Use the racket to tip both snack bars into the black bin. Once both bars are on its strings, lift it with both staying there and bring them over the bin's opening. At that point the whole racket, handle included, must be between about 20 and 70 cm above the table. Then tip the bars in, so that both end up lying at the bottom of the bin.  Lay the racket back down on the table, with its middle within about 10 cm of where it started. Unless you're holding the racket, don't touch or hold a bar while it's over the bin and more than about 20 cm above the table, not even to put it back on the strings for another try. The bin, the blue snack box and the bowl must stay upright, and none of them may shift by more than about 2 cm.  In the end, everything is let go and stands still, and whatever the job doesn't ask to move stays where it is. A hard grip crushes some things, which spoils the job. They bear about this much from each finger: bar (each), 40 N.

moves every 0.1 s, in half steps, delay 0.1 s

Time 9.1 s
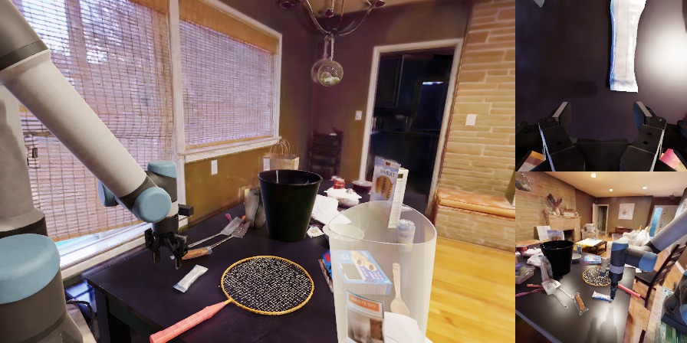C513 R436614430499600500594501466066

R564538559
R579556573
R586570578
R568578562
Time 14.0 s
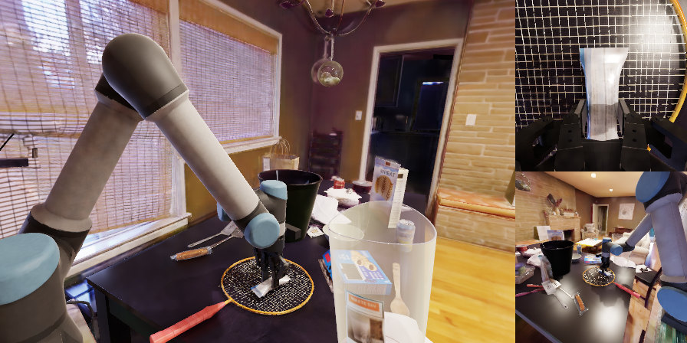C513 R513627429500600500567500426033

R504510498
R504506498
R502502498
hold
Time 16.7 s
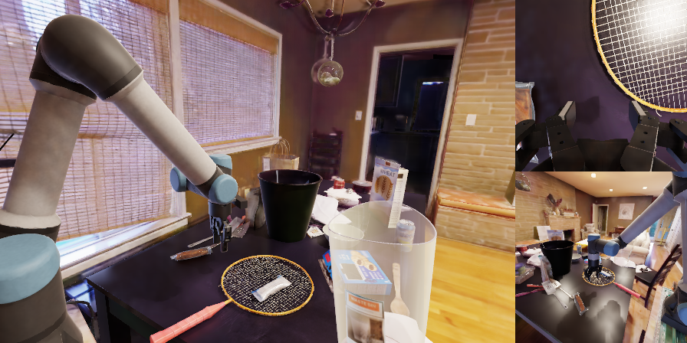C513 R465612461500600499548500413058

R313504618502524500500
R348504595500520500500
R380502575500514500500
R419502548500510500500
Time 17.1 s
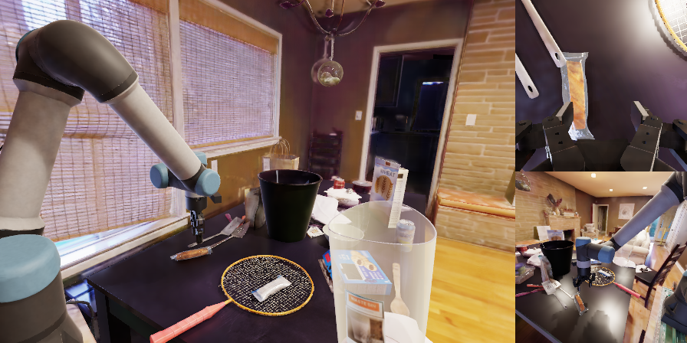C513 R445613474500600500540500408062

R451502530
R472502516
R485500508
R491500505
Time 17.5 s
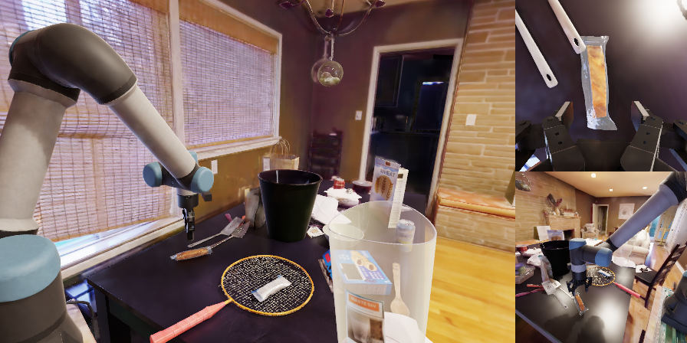C513 R439613477500600500537500407062

R494500503
R496500502
hold
hold
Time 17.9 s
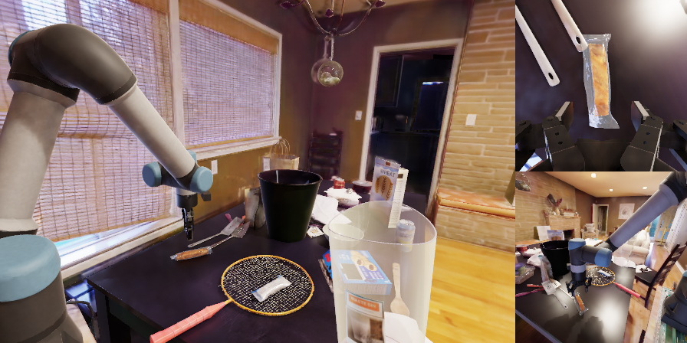C513 R439613478500600500537500407062

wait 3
R504512501500498500500
R508524503500496500500
R517556508500492500500
R524582511500488500500
R521594509500490500500
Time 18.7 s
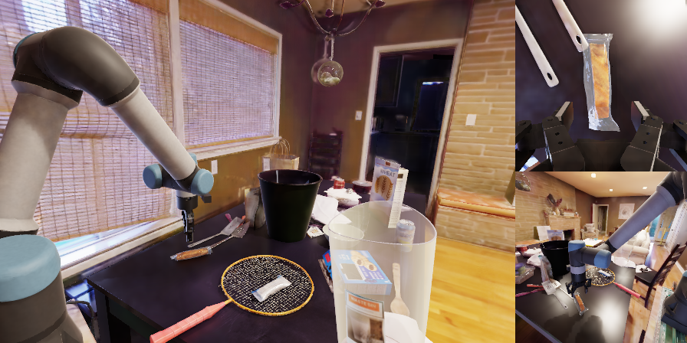C513 R439617478500600500540500408062

R517598508500492500500
R511584505
R508570501
R506548499
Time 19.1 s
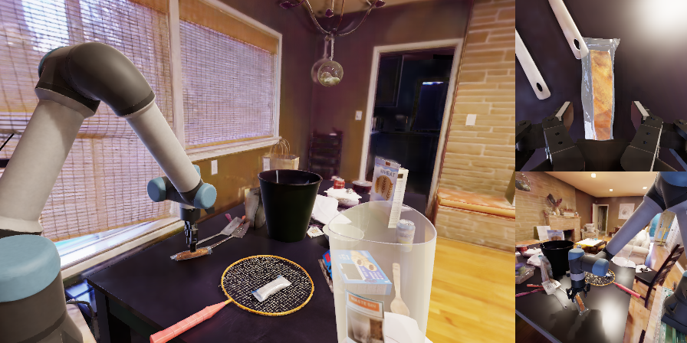C513 R441628479500600499543500410062

R504530498
R504516498
R502508498
R502504498
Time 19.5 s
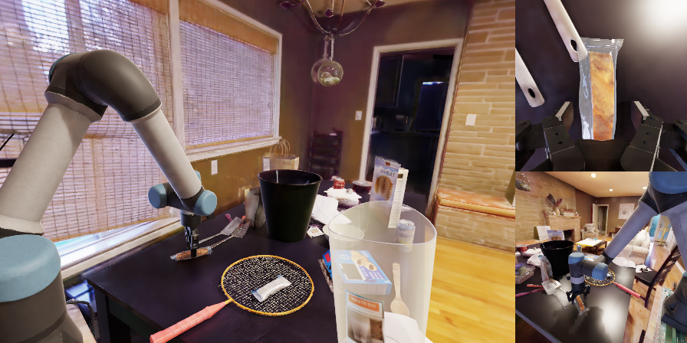C513 R441632479500600500543500410062

hold
hold
hold
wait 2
R500496500500500500460
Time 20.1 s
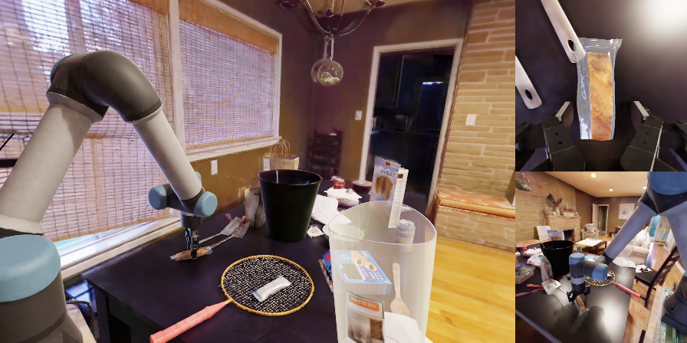C513 R441632479500600500543500410062

R500496500500500500460
R500496502500500500460
R500496502
R500496502502500500460
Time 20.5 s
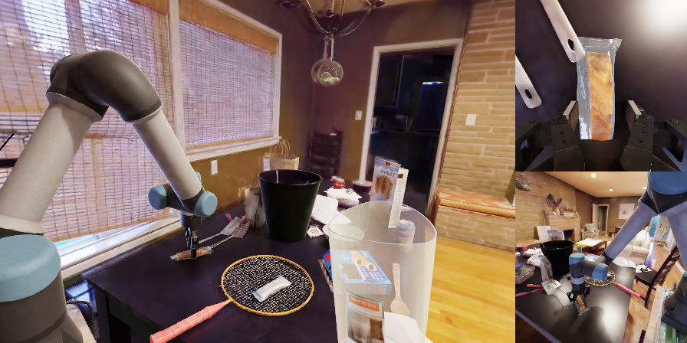C513 R441632479499600499543500410036

R500496502502500500464
R500496502502500500476
R500498502500500500476
R500486500500500500476
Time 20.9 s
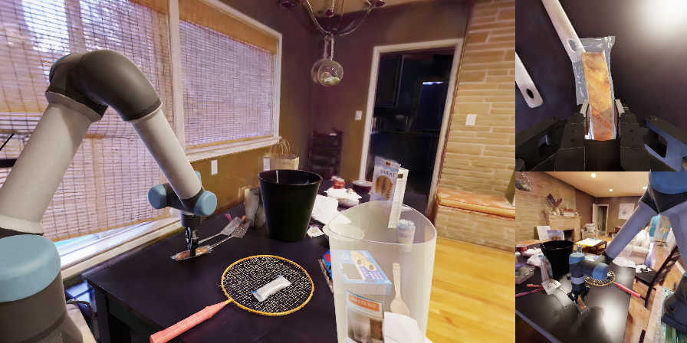C513 R441632479500600500543500410024

R500472500
R509436495
R519404490500498500490
R556398465500492500490
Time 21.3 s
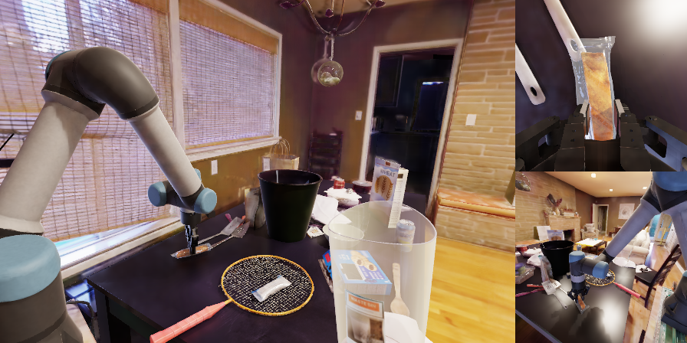C513 R442627479499600500543500410024

R590402443500488500490
R625430420500482500490
R649456401500478500490
R664478391500476500490
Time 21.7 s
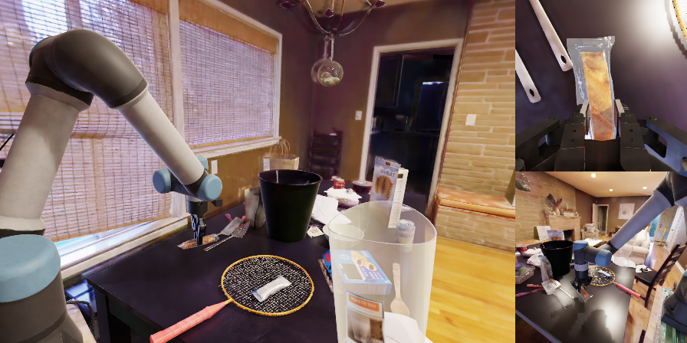C513 R453616472500600500548500412024

R671492384500476500490
R675498382500474500490
R677502382498474500490
R677504382498474500490
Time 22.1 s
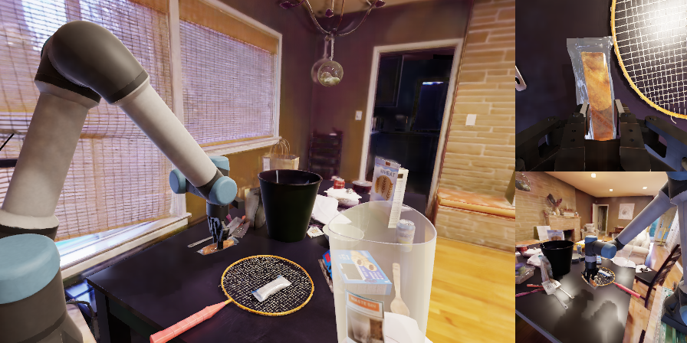C513 R474615459500600500557500418024

R677504382498474500490
R657526396500478500490
R636548409500480500490
R595570436500486500490
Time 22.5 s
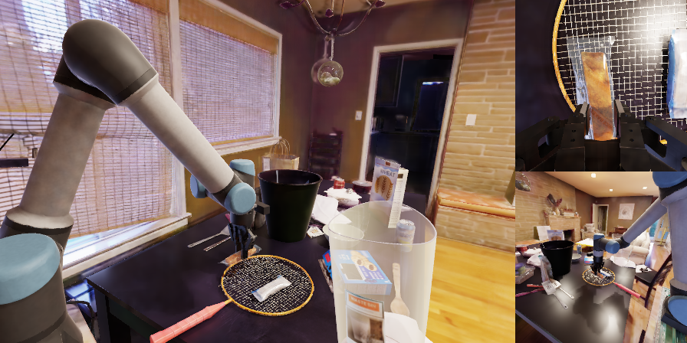C513 R494616445500600500565500424024

R559586458500492500490
R533582476
R517572488
R505552493
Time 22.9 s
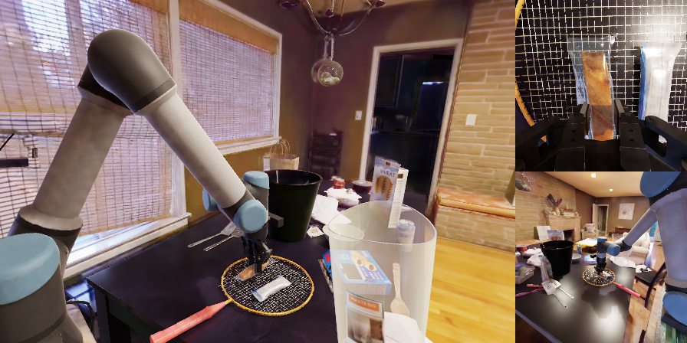C513 R502624441501600500567500426024

R501536496
R498522498
R498516498
R498512498
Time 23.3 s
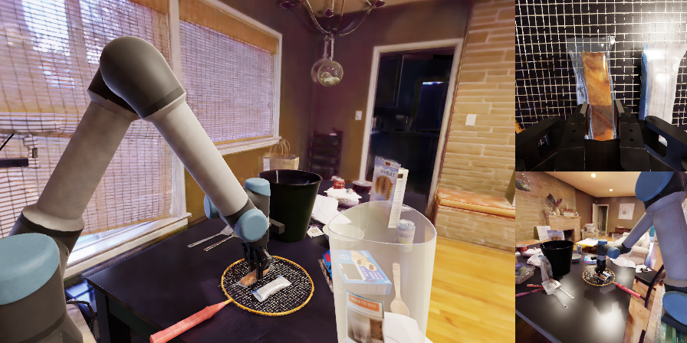C513 R502628441501600501567500426024

R498510498
R498508498
R498504498
hold
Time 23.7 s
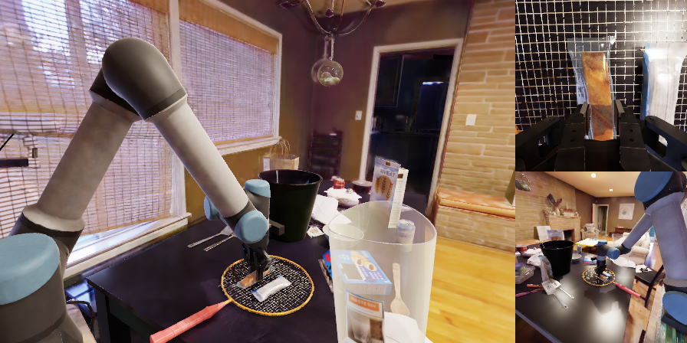C513 R502629440500600500567500426024

hold
hold
hold
R500498500500500500517
R500498500500500500517
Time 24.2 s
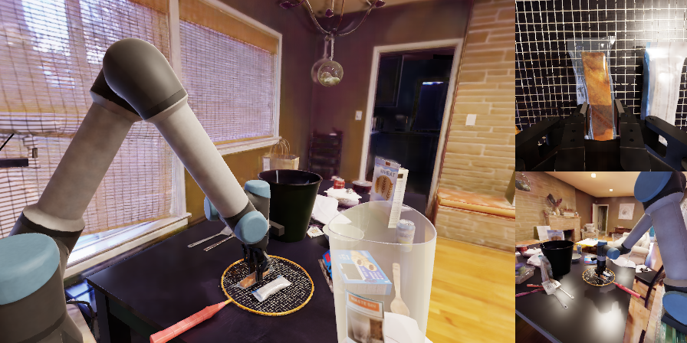C513 R502629440500600500567500426024

R500498500500500500517
R500498500500500500517
R500484500500500500515
R500470500
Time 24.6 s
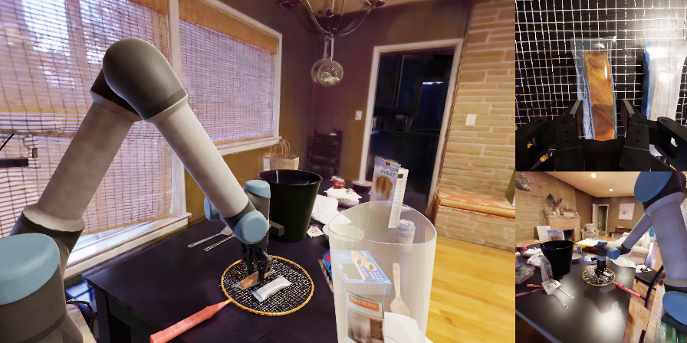C513 R502629440500600500567500426041

R495432495
R493400489
R464394454
R436400421
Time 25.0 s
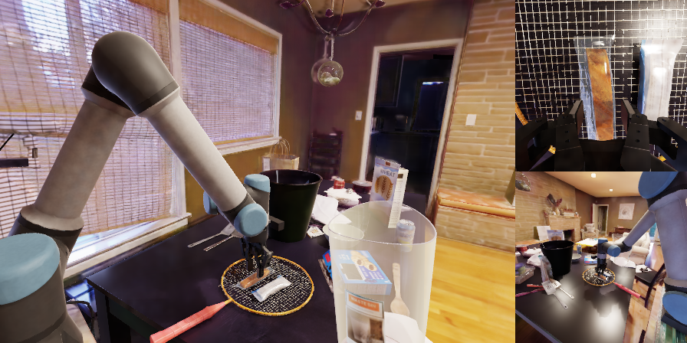C513 R501621439500600500567500426041

R406430387500500500506
R384458361500500500506
R370482347500500500509
R363496339500500500509
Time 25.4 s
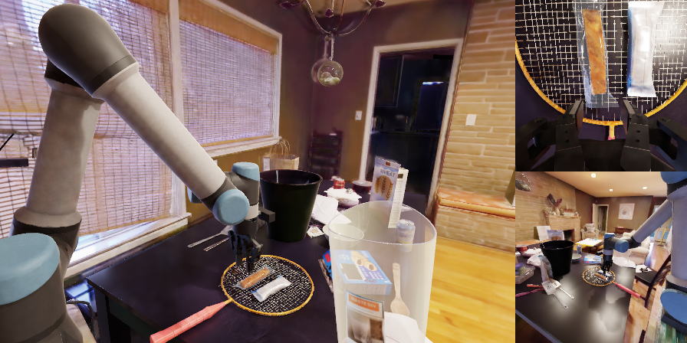C513 R489613425499600500567500426045

R368502347500500498507
R376506356500500498505
R401506385
R423504411
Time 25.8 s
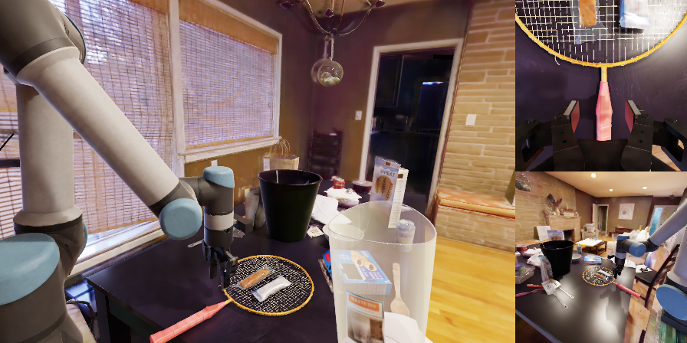C513 R474613407499600500567500426051

R451504442
R472502465
R486500482
R495500493
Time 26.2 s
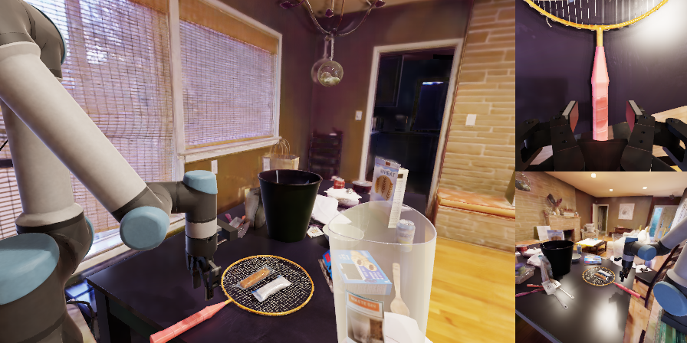C513 R468613400500600500567500426052

hold
hold
hold
hold
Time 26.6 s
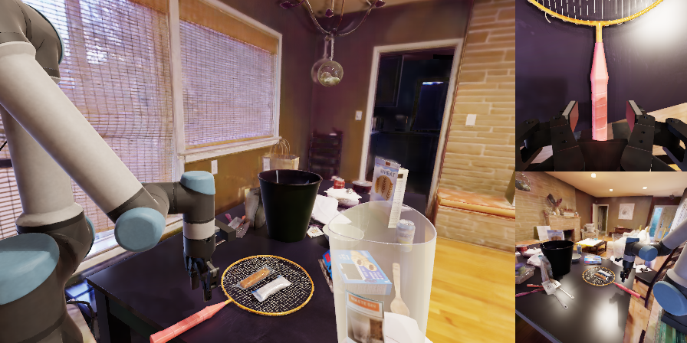C513 R467613399500600500567500426052

hold
R500516502
R498532502
R497564504
R495592505
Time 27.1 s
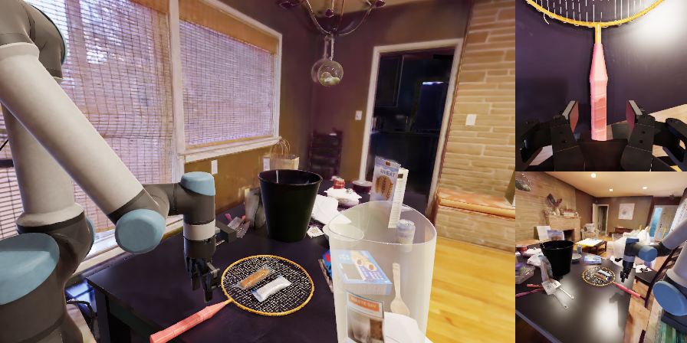C513 R468616399500600500567500426052

R495596505
R494594503
R494576503
R494562501
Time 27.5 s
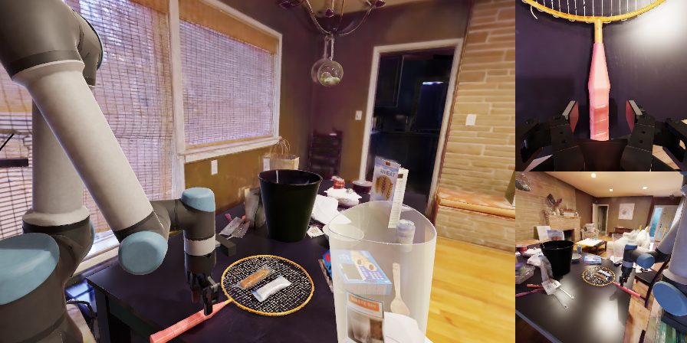C513 R468626400501600500567499426052

R494542501
R494528501
R496516500
R496510500
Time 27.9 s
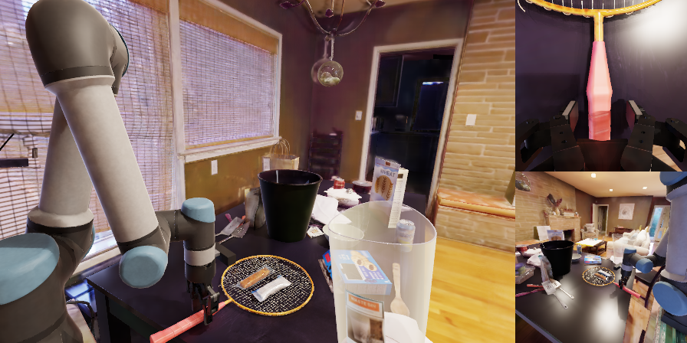C513 R468631400501600500567499426052

R496506500
R496504500
R496502500
hold
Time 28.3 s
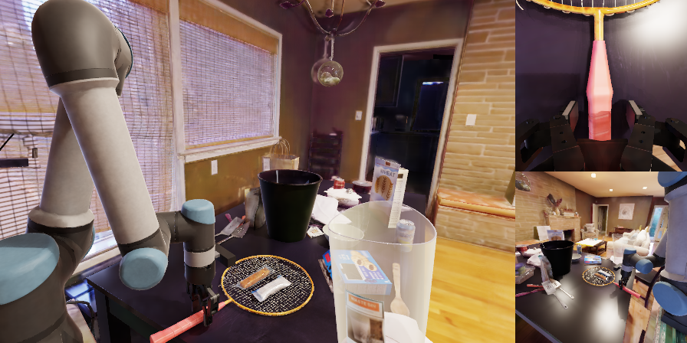C513 R467632400500600500567500426052

hold
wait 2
R500500500500500500460
R500500500500500500460
R500500500500500500460
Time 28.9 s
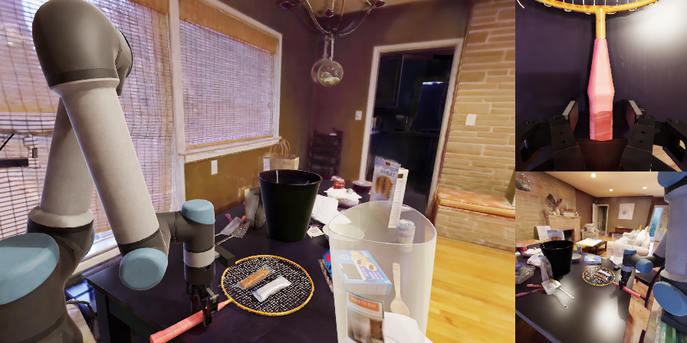C513 R467632400500600500567500426052

hold
R500500500500500500460
R500500500500500500475
R500500500500500500476
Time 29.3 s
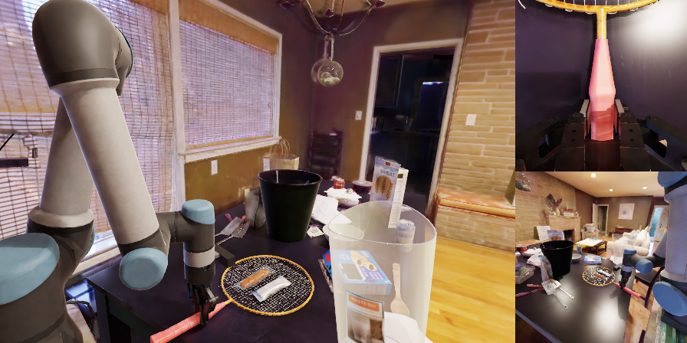C513 R467632400500600500567500426024

R500500500500500500476
R500500500500500500476
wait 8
R500500500500500500514
R500498500500500500512
R500498500500500500512
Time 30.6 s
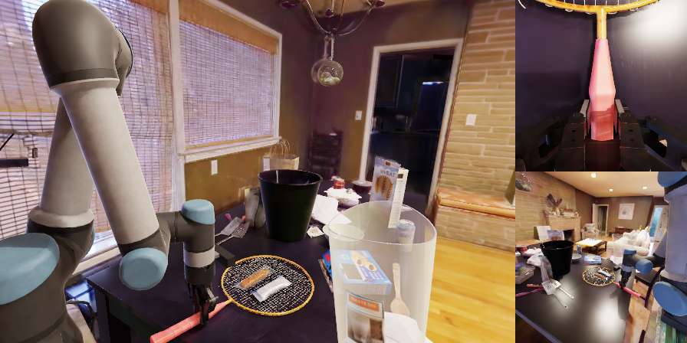C513 R467632400500600500567500426024

R500498500500500500512
R498498498500500500511
R498500496
R498500496
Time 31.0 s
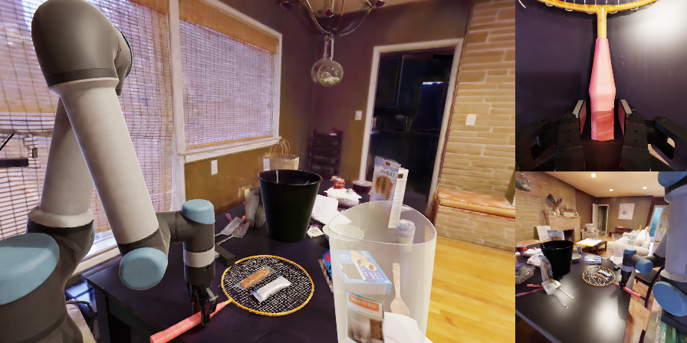C513 R467632400500600500567500426036

R498500496
R500500498500500500464
R502500498500500500464
R502500498500500500464
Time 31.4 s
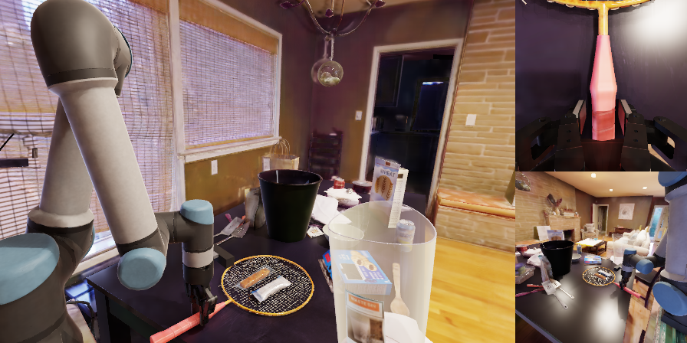C513 R466632400500600500568500426036

hold
R502500500500500500475
R502500500500500500476
R502500500500500500476
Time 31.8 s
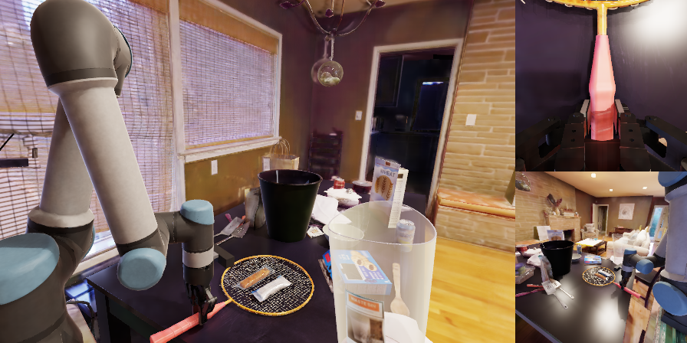C513 R467632399500600500568500426024

R502500500500500500476
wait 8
R500492500
R500484500
R500458502
R500436502502500498490
R502402504
R503374506
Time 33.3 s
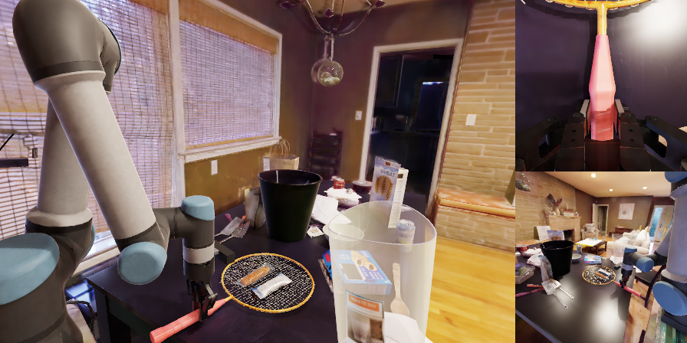C513 R467627399499600500568500426024

R503348508
R503330508502496498490
R501316510502492498490
R501306512502490498490
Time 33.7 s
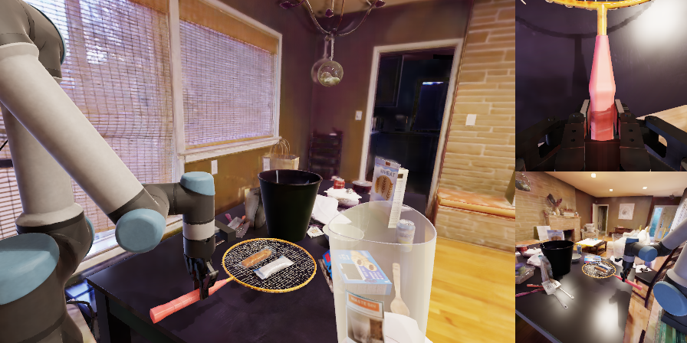C513 R467609400500600500568500427024

R500300514502488498490
R500298514502486500490
R500296516502486500490
R502296518502486500490
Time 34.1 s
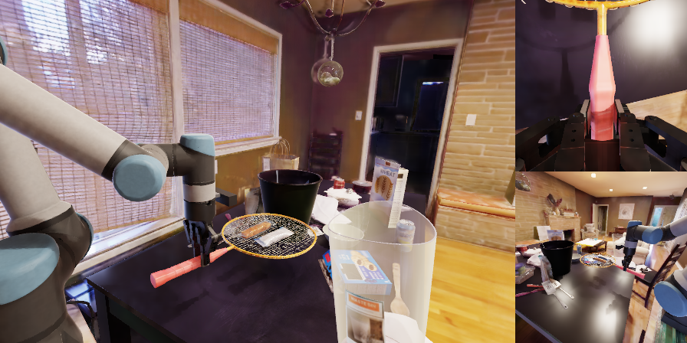C513 R468585402500600501572500430024

R508300529500484498490
R515302538500484498490
R528316563500482498490
R540328584500482498490
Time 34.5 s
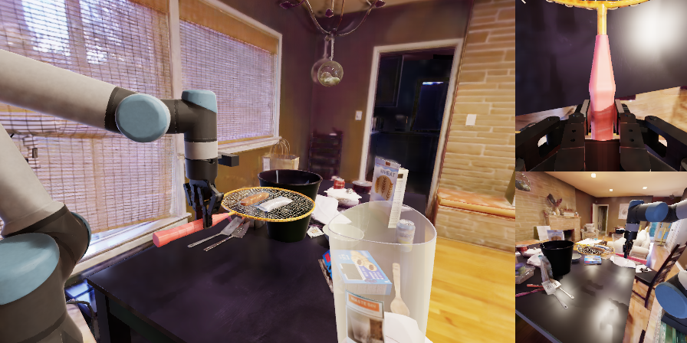C513 R470562405501600501576500435024

R556358610500482500490
R568384631500484500490
R581418649500486500490
R588444662500486500490
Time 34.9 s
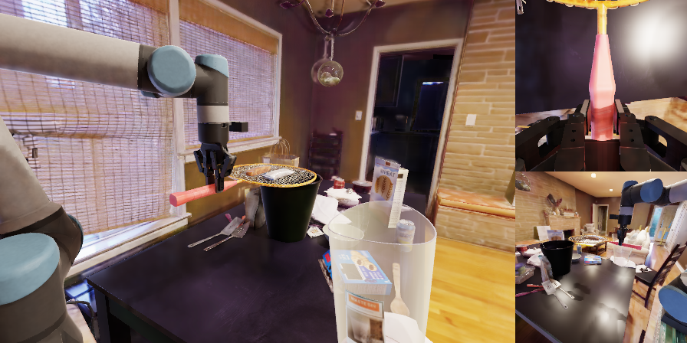C513 R477545418501600501580500440024

R593468670500488500490
R594486674500488500490
R596496676500488500490
R596500678500488500490
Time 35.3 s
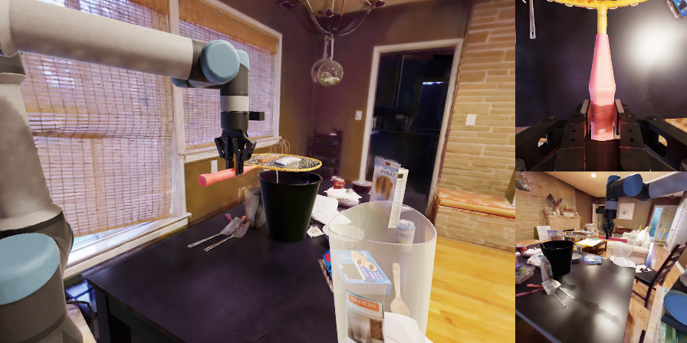C513 R488541438500600501583500444024

R596504678502488500490
R596504678502488500490
R594504672500488500490
R589506666500490500490
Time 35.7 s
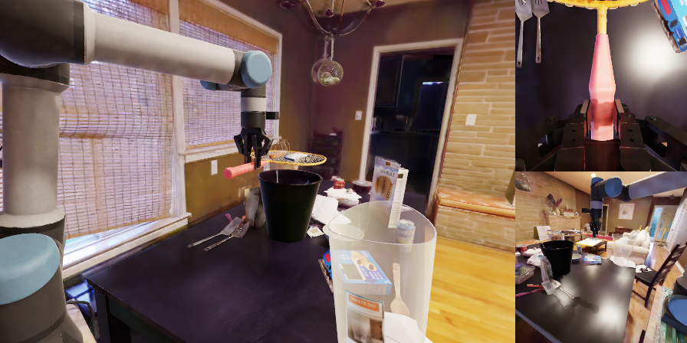C513 R501541459501600501586500449024

R578506646500490500490
R568506627500492500490
R550504597500494500490
R537504574
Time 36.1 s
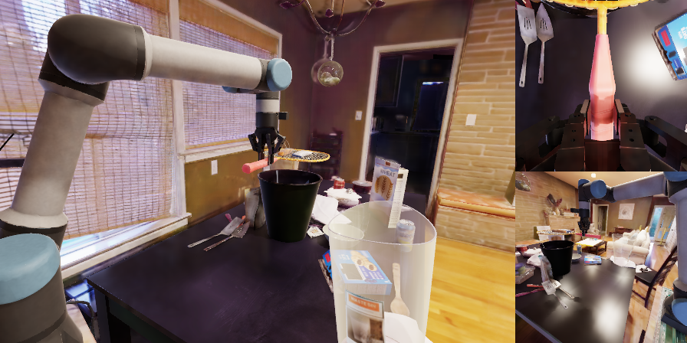C513 R510542476500600501588500452024

R522502548
R512502529
R504502516
R501502510
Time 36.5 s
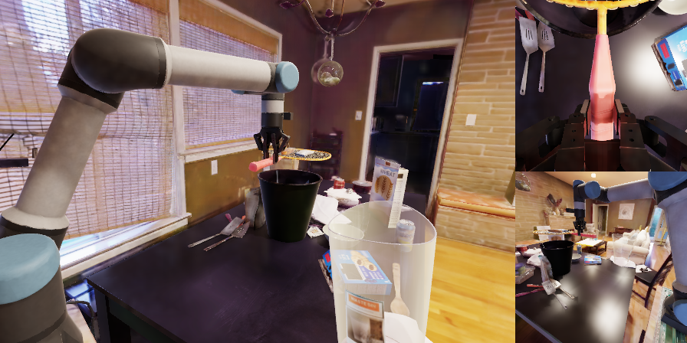C513 R513542481500600501588500452024

R499502506
R499500504
hold
hold
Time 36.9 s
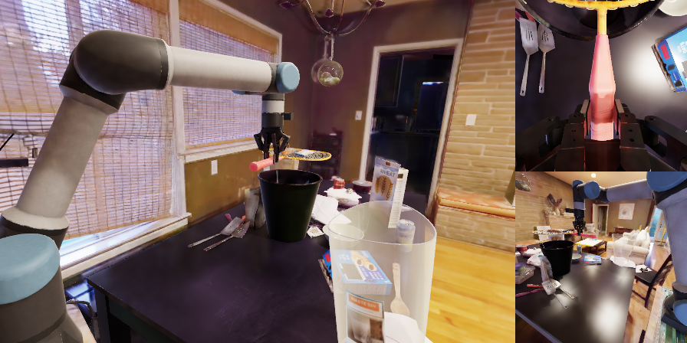C513 R513542482500600501588500453024

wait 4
R507500495500500496490
R515498490497500494490
R538494479494500487490
R556490467491500479490
R583484454486500467490
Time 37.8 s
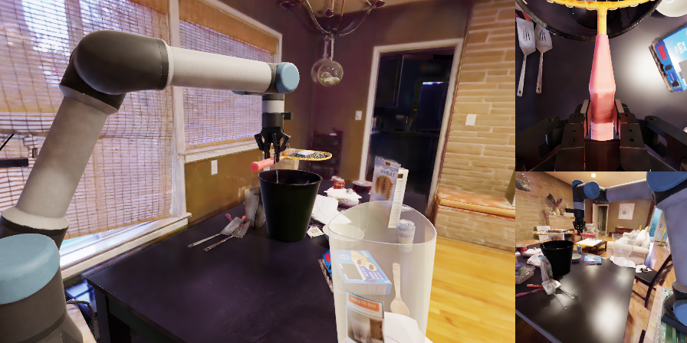C513 R515542481504600500588497453024

R602480441483500460490
R605474439480500454490
R603470439478500450490
R586464447476500451490
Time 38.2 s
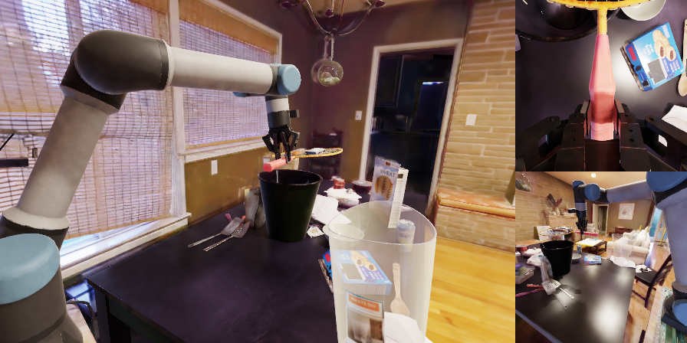C513 R527540475520598492586479454024

R569460455474500449490
R545454470473500447490
R524448481471500445490
R496440497468500439490
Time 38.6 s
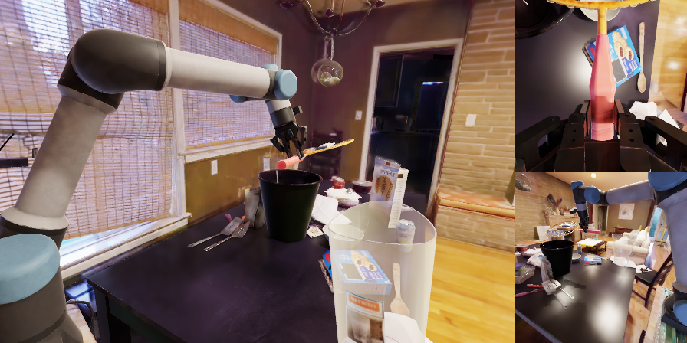C513 R535536470540590482579456458024

R475434509468500435490
R452432522465500432490
R439432530465500430490
R426436535465500430490
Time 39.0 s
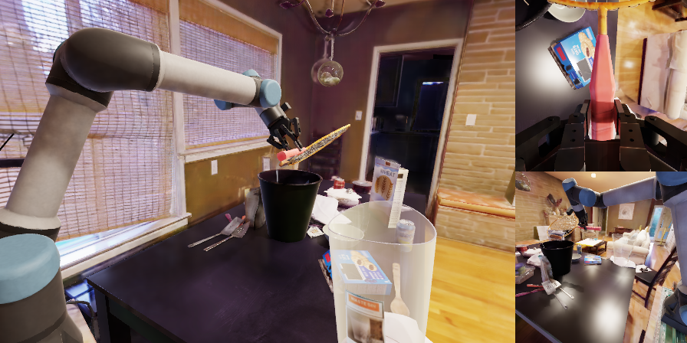C513 R532529471562573470564431466024

R418438540463500428490
R411444543463500428490
R405452546463500428490
R405462548463500432490
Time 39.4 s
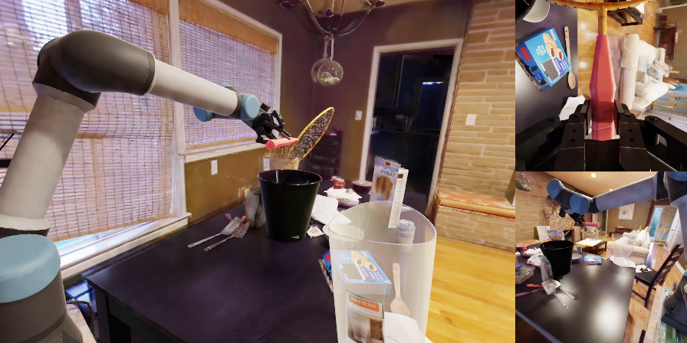C513 R522522476580546461541411479024

R405470548466500434490
R422480540471500445490
R437488532479500456490
R458494521484500472490
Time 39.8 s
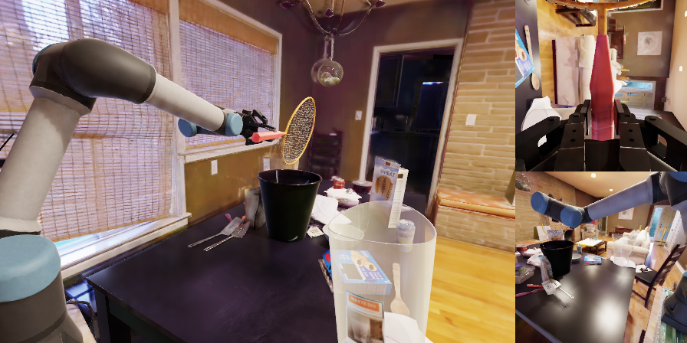C513 R512518482588519456516402491024

R473498511492500483490
R485500506495500491490
R492502501
R496502500
